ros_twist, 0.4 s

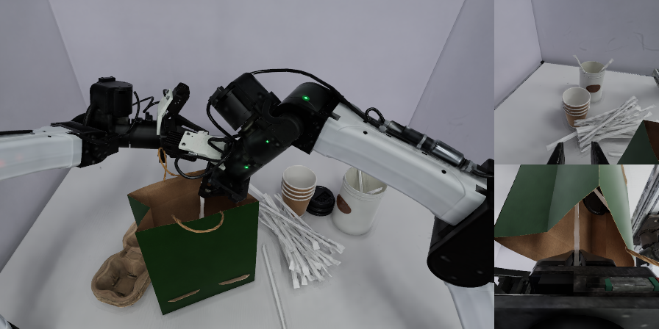R 241 83 271, 12 60 -79, -99 12 -6, 5. L 375 102 289, 23 -95 -21, -97 -24 0, 22. Camera -149 14 676, 75 -1 -66, 2 -100 3

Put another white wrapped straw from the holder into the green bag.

right_twist: {linear: {x: 0.003, y: 0.008, z: -0.025}, angular: {x: -0.04, y: 0.03, z: 0.00}}
right_gripper: {position: 0.003}
left_twist: {linear: {x: 0.000, y: 0.000, z: 0.000}, angular: {x: 0.00, y: 0.00, z: 0.00}}
left_gripper: {position: 0.022}
